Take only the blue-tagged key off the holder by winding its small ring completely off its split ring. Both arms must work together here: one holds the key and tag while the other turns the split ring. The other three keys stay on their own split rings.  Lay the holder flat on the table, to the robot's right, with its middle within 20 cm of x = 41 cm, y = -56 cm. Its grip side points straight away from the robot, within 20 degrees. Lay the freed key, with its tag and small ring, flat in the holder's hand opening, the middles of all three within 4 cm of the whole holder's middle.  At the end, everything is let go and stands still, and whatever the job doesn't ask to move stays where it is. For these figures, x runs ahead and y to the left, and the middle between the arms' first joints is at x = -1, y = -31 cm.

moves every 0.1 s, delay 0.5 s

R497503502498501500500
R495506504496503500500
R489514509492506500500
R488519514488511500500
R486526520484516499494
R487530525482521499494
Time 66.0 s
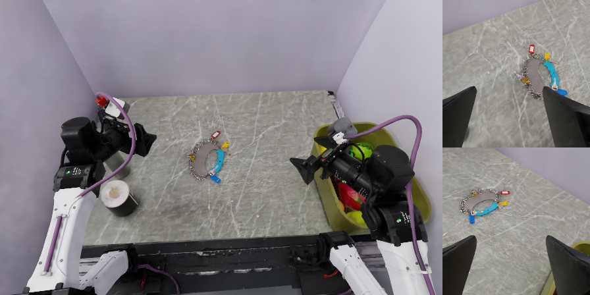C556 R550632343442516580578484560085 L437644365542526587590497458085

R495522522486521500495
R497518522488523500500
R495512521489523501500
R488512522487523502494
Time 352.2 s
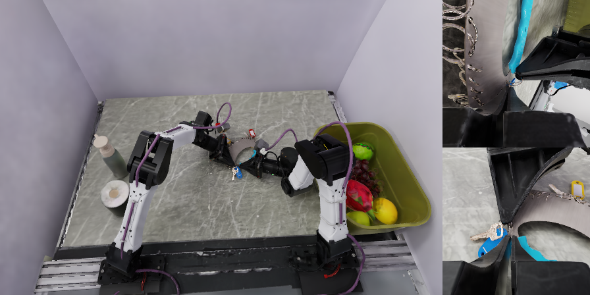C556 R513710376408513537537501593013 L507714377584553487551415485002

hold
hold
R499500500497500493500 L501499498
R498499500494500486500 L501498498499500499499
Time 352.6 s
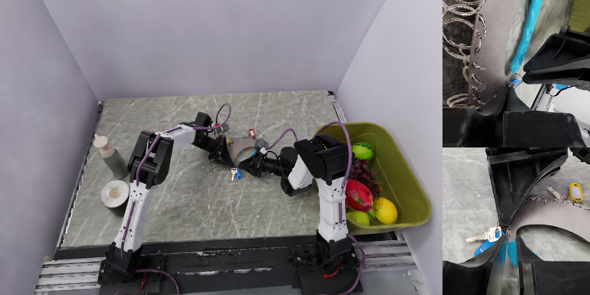C556 R513710377408512537537501593012 L506716377584553487552416486002

R497497500491501480500 L502498498
R497493501492501476500 L503498498499500498499
R501500499490501473500 L503497498
R507512494486502471500 L504497498499500497499
R511518491484502469500 L504497497499500497499
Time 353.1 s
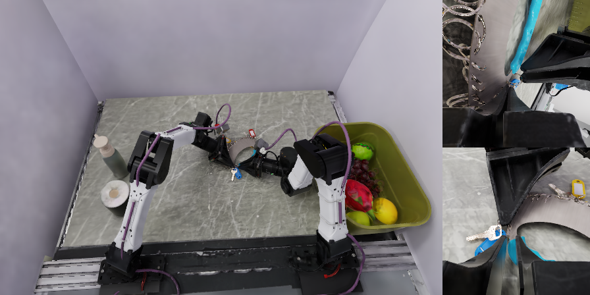C556 R512712376408517535536504593012 L506716377583553487552416486002

R513517489484502469500 L505497497498500496499
R512512489485501469500 L506496497499500496499
R512508489486500470500 L506496496498500495499
R512505489487500470500 L505496495498501495499
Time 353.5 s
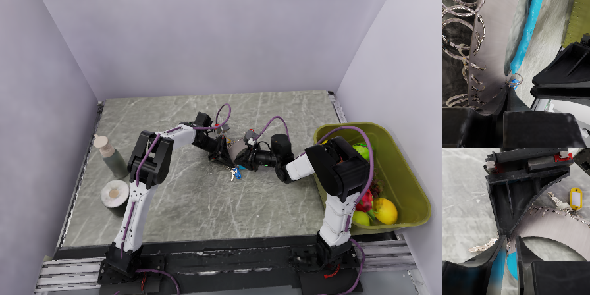C556 R508707379414538534537500593012 L506716377583553487552416486002

R513506489487500470500 L505497494498501496499
R514511487486500469500 L505496494498501496499
R516518485484500468500 L504497494498501496499
R518520484483500467500 L504497494498501496499
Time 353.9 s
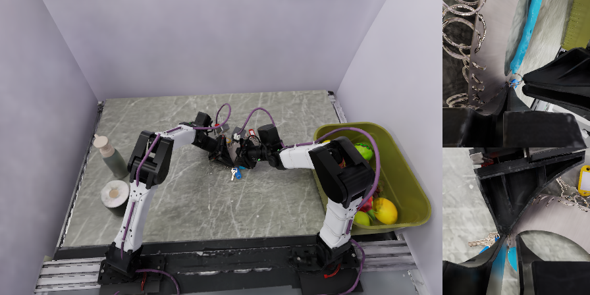C556 R507709379426560530538501593012 L506716378584553487552415486002

R518517484483500468500 L504497495498501496499
R518512485484500468500 L503496496499501497499
R518510485485499469500 L502496498
R519508483487499475500 L501497499
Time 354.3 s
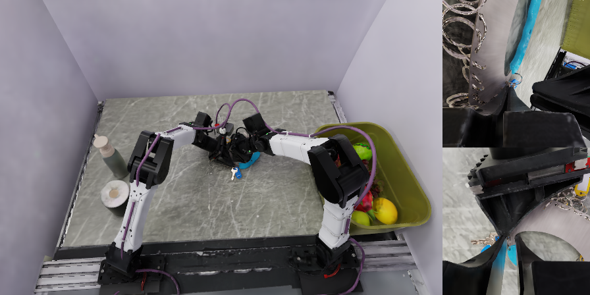C556 R505707381441577525538499592012 L506716378584553488551415487002

R521507482490500482500 L501497500
R520506482492499488500 L501497500
R515505483494498491500 L501497500
R511504487495497493500 L501497500
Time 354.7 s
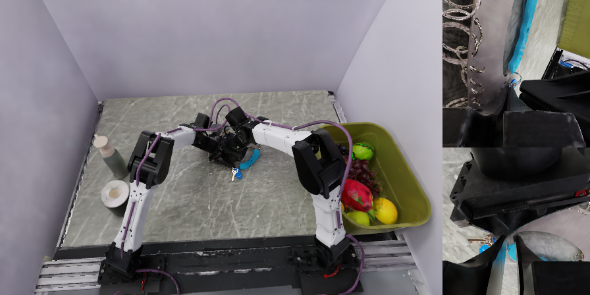C556 R504710382463591517538499592012 L507716377586550486548413488002

R509503488496497494500 L501497500
R507503490497497495500 L501497500
R505503492497498497500 L501497501
R503502497 L500497501
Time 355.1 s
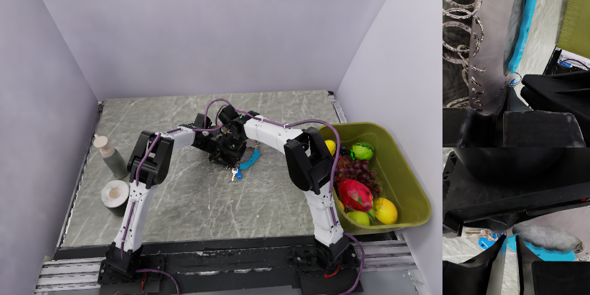C556 R507711380473596512540499592012 L507716377586549486548413488002

R503500501 L500497502
R502500503 L500497502
R501500502 L500497502
L500497502
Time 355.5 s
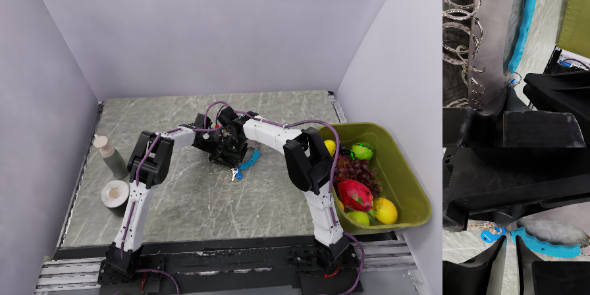C556 R509712377478597508537501593012 L507716377586549486548413488002

L500497502
L500498502
L500498502
L500498501
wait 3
